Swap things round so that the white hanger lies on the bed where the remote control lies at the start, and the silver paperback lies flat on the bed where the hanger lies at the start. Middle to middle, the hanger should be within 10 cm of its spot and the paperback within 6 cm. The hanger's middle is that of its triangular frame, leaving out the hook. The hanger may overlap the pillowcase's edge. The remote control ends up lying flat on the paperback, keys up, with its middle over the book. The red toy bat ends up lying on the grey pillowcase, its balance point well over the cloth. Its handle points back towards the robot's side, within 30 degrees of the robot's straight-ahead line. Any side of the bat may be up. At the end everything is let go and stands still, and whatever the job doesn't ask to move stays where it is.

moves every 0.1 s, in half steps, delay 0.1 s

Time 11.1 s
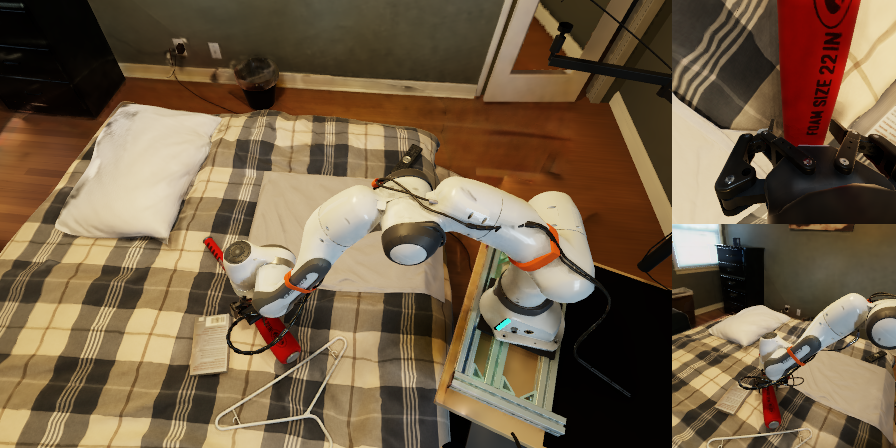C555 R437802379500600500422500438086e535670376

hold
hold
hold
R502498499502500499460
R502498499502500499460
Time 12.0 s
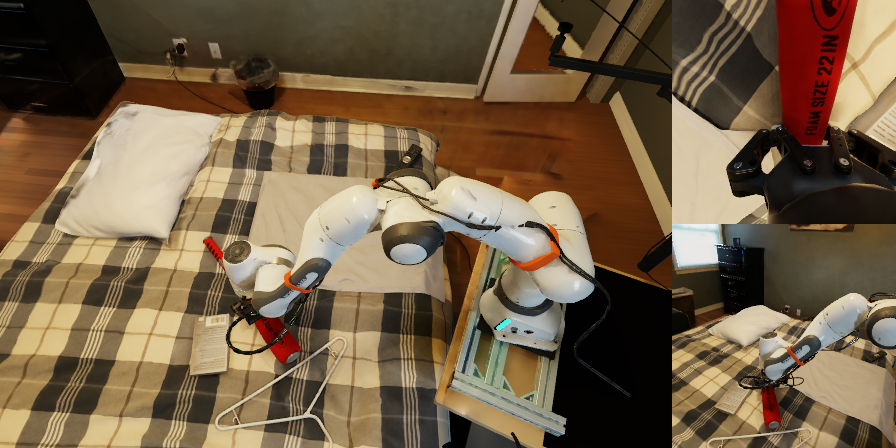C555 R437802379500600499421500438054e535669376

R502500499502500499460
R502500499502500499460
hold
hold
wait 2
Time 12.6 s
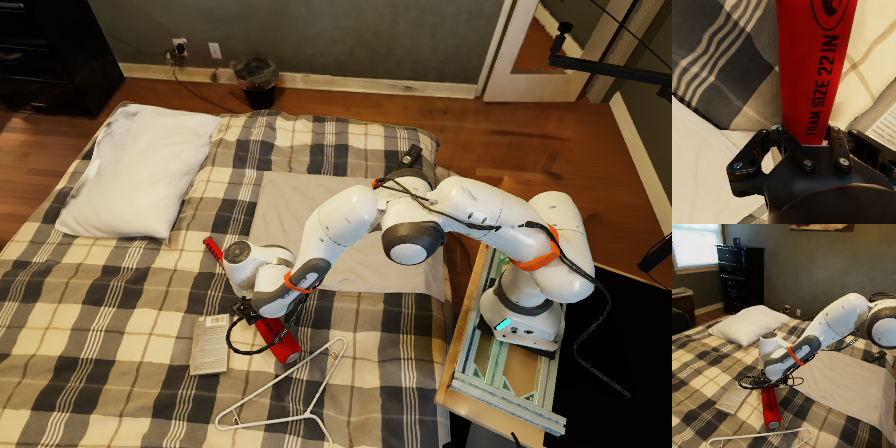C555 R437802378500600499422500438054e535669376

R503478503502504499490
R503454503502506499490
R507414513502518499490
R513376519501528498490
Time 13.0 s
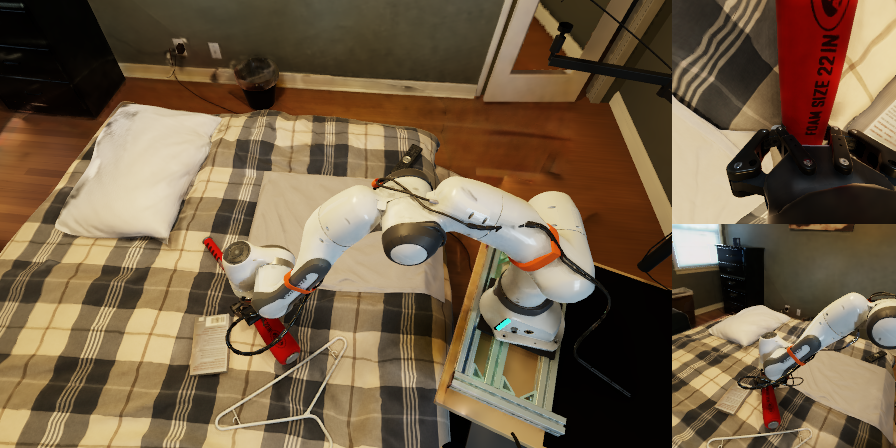C555 R436799378499600500421499439054e536666376

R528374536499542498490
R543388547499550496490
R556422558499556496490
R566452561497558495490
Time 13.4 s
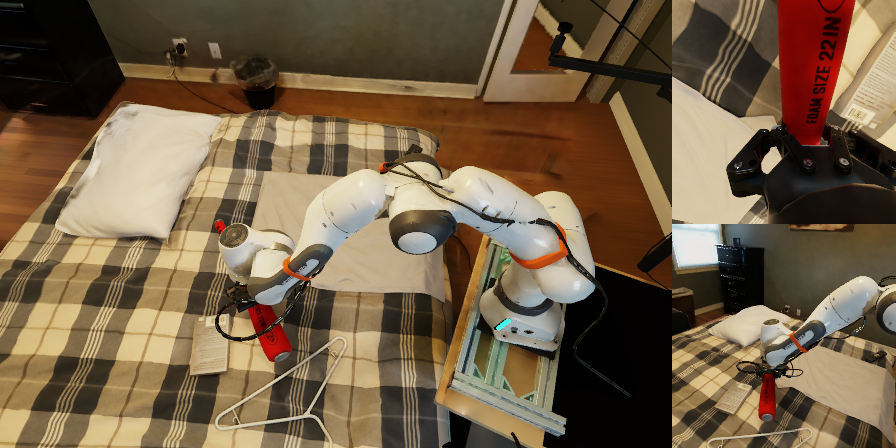C555 R437784385498600502410499457045e538656376

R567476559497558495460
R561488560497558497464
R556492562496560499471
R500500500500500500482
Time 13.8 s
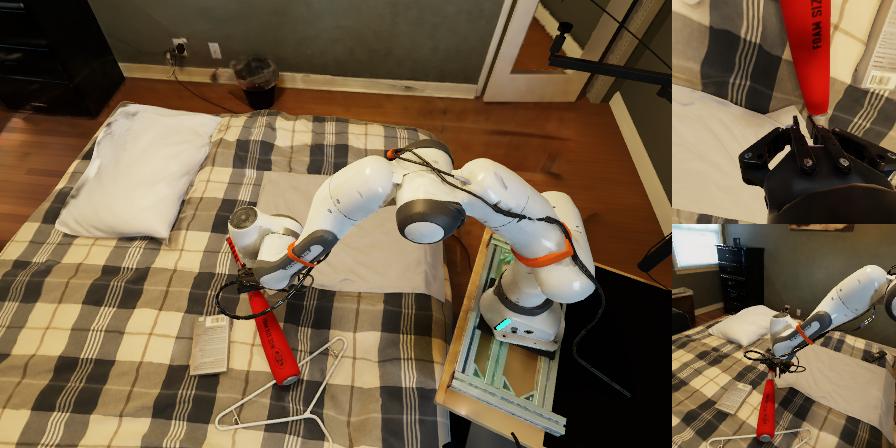C555 R445782395501600502401502484008e541650377

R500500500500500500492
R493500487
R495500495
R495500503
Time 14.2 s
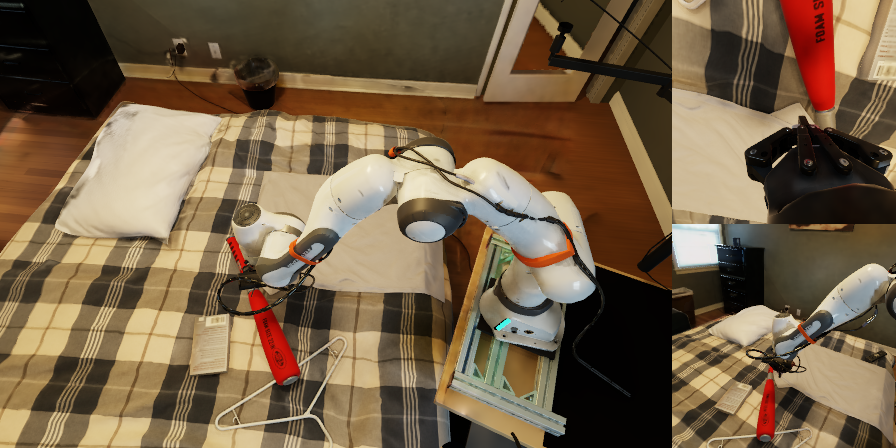C555 R446782395502600502401502483000e541649377

R495500503
R495500503
R493498489500496500540
R491496473498490501540
R487494443498480501540
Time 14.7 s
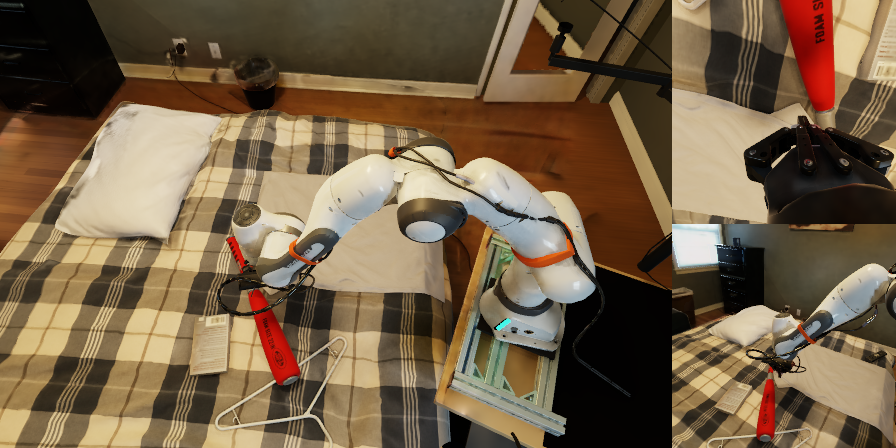C555 R446782394501600502401502483008e541649377

R485490421498470501540
R488490424498470501540
R489488428498470501540
R491486442498474501540
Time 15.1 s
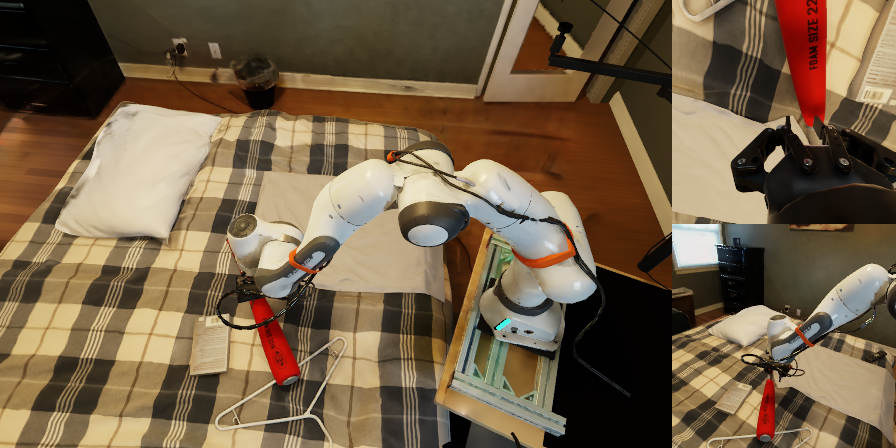C555 R444782383501600501404501472051e541649374

R493486450498476501535
R493486458498478501526
R495486464498480501516
R498488476498484501506
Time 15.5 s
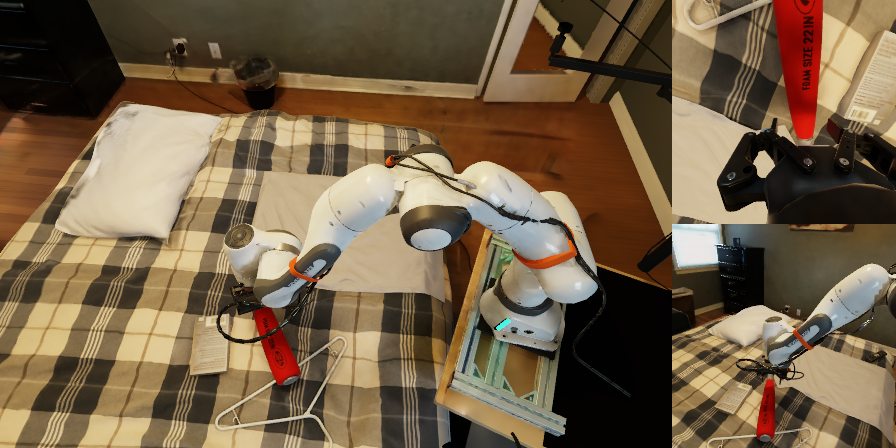C555 R443781376500600500407501464087e541649372

R499488480500486500500
R499488482500486500500
R499488480500486500500
R498488476500486500500
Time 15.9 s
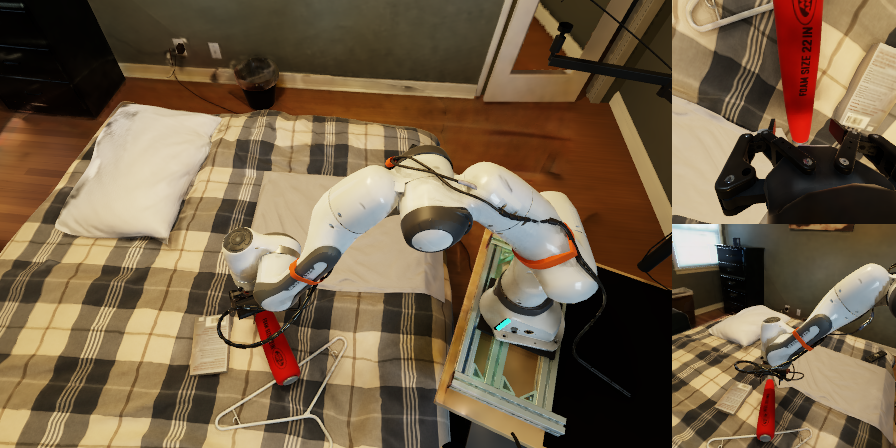C555 R442781374500600500408500461086e541649371

R498488476498486501500
R499490480498488501500
R499490488500490500500
R500490494500492500500
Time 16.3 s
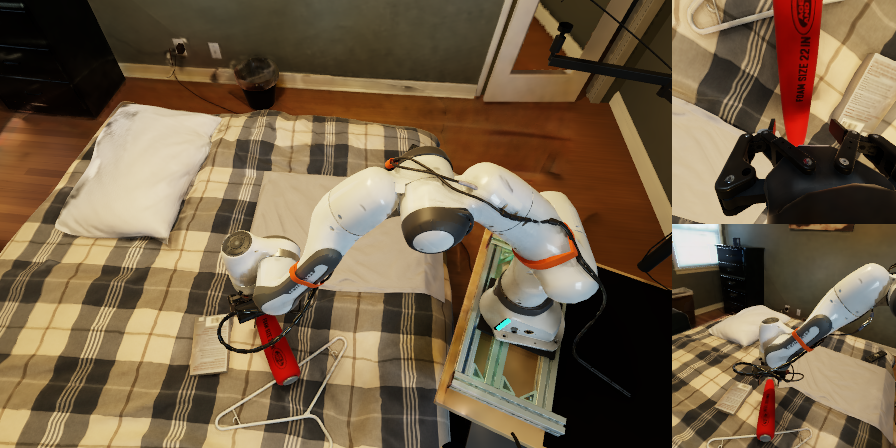C555 R442780371500600500409500458086e541649371

R499490496500492500500
R499490496500494500500
R499490496500494500500
R501492496
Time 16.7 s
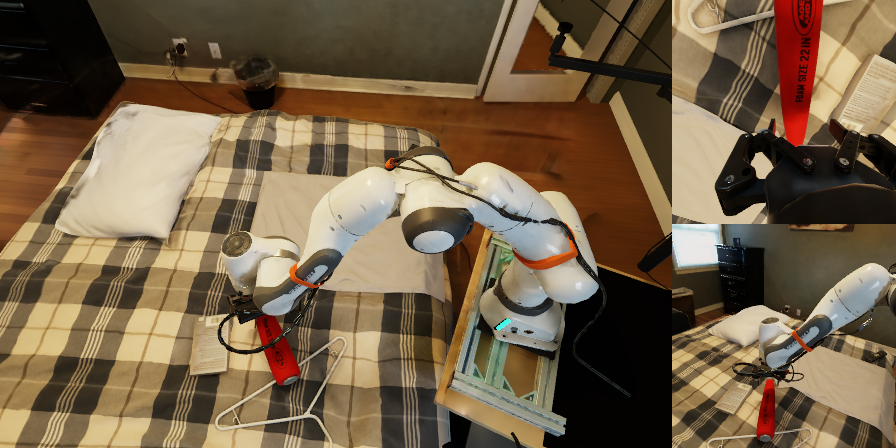C555 R442780371500600500410500456086e541648371

R501494496
R503498497
R504500499
R506502500
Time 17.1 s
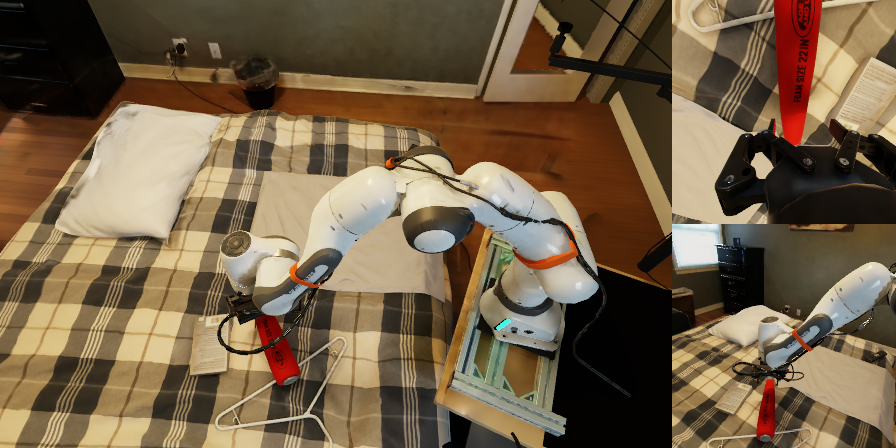C555 R441779371499600500411499455086e541648371

R506502500
R504500501
hold
hold
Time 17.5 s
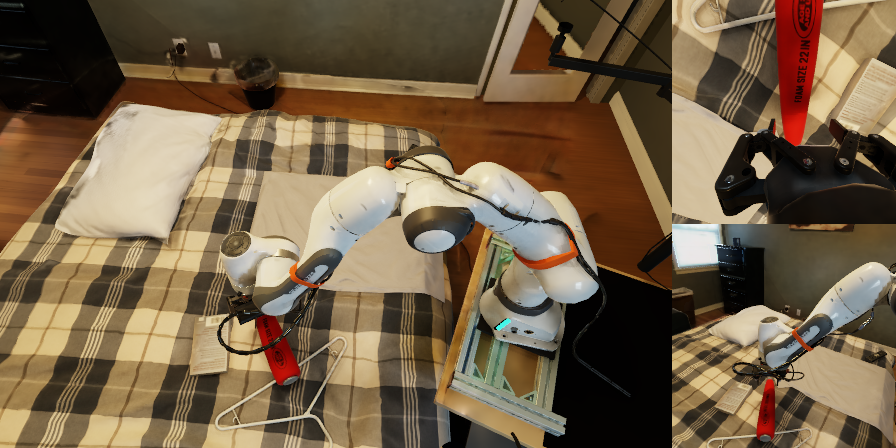C555 R442779371500600500411500455086e541648371

hold
R507522502
R511544503
R509568504
R501582504
R491588504
R485582504
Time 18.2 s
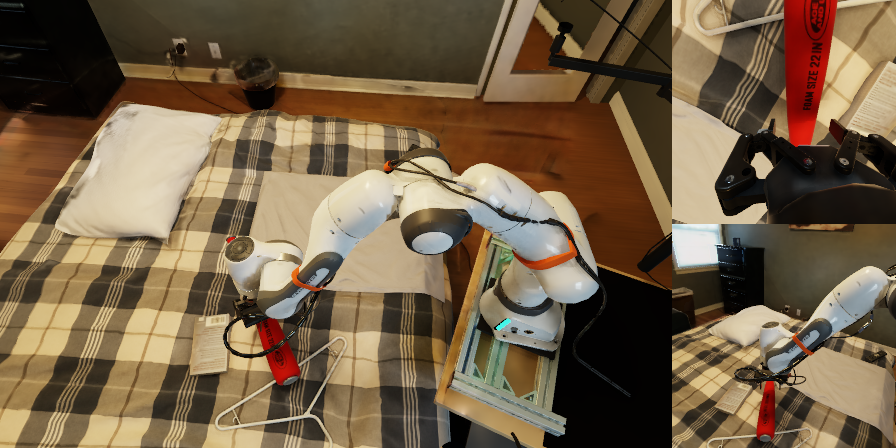C555 R446785371503600500411502455086e540650371

R479570506
R473558507500500506500
R470548506500500506500
R470542506500500506500
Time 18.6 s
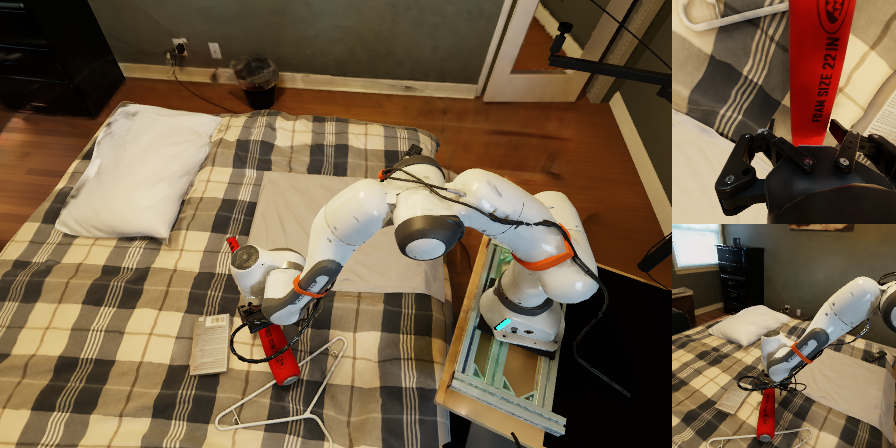C555 R447794370503600500411503455086e538655371

R471540508500500506500
R471540508500502508500
R473540507500502508500
R473538507500502508500
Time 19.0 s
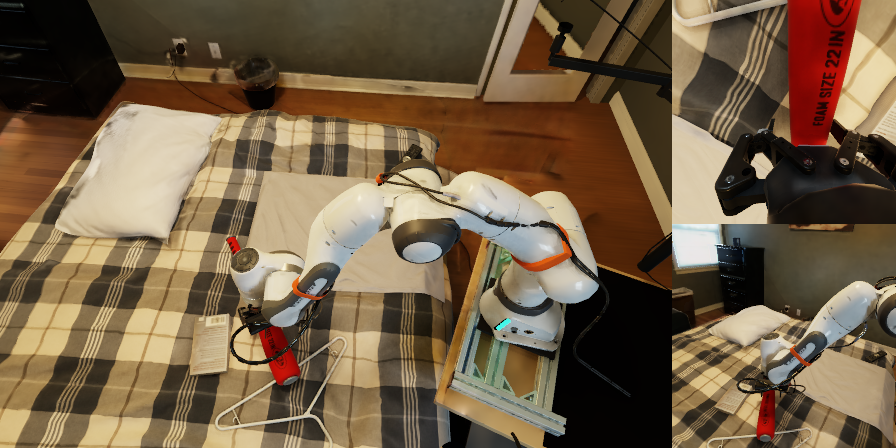C555 R447797370503600500411503455086e537658371

R475532507500500506500
R475526507500500506500
R475522507500500506500
R475520507500502506500
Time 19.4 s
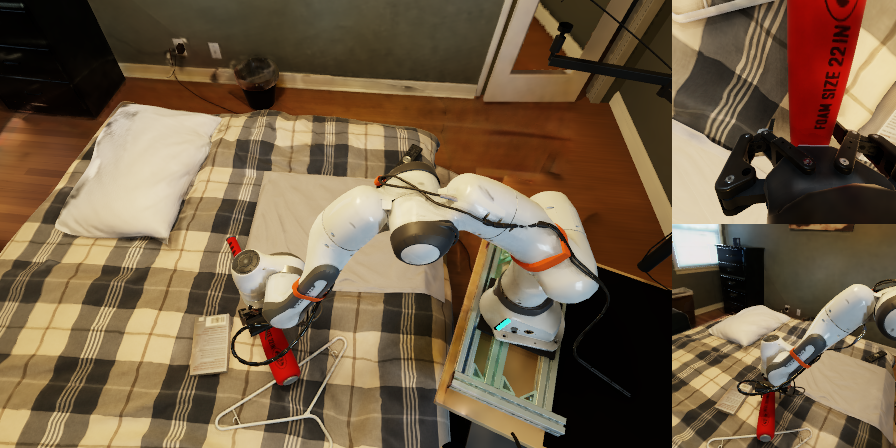C555 R447799370503600500411503455086e537659371

R477520506500502506500
R477520506500502506500
R481520505
R486516504
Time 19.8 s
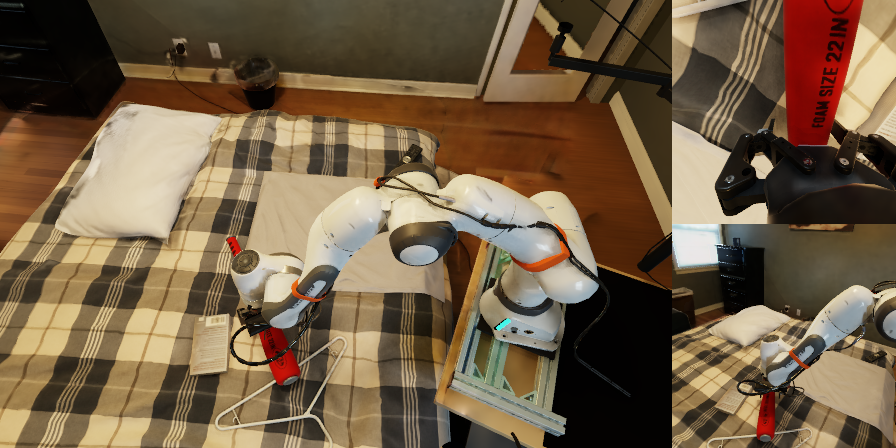C555 R445800371502600500411501455086e536661371

R492508502
R496502499
R498496499
R501494498
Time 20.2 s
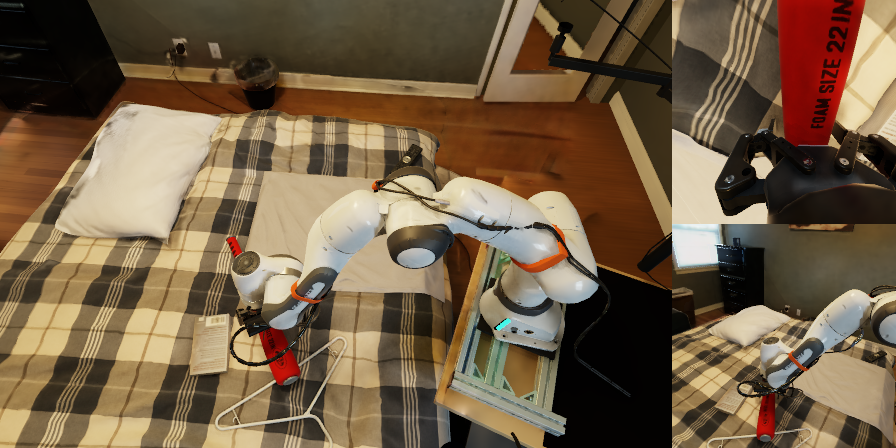C555 R443802371500600500411500455086e536663371

R503494497
R506496498
R506496498
R506496498
R506496498
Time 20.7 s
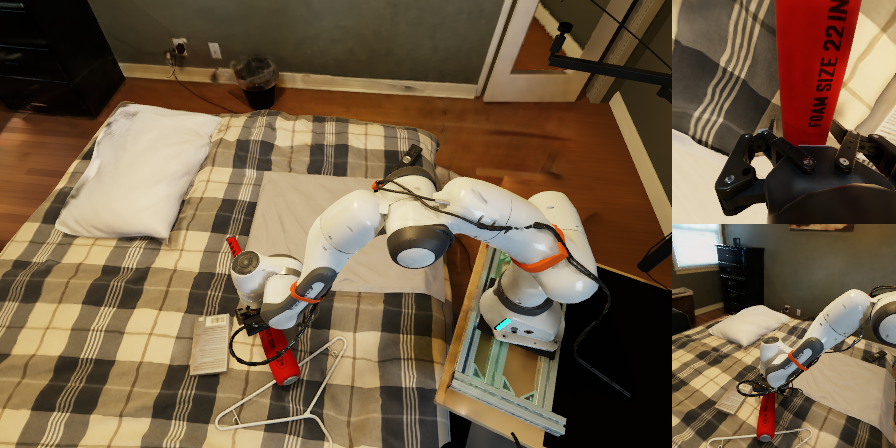C555 R443802371500600499410499455086e536663371

R506496498
R506496498
R506496498
R506496498
R506496498
R506496500
R504496501
R502496501
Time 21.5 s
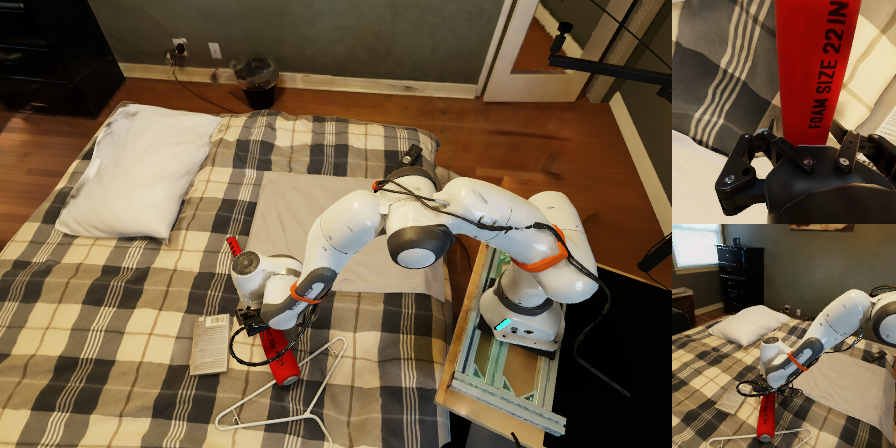C555 R443801371500600499411500455086e536663371

hold
R502498499502500499460
R502500499502500499460
R502502499500500500460
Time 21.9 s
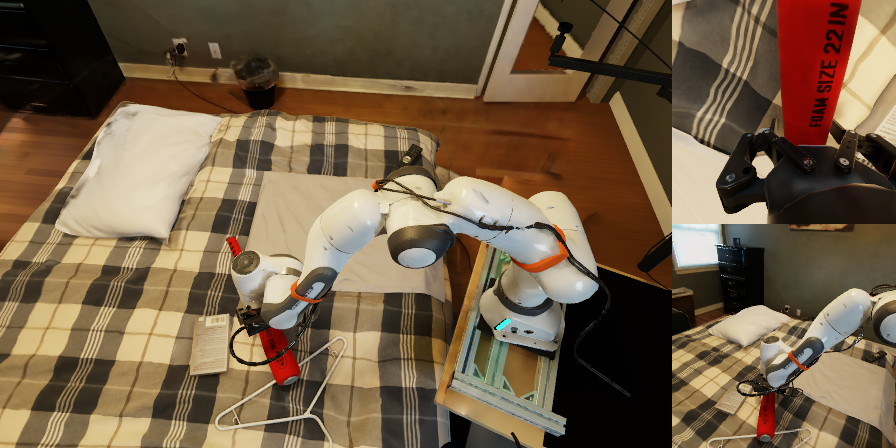C555 R444801371500600500411500455078e536662371

R500502500500500500460
R500502500500500500460
R499502502500500500460
R501502502500500500460
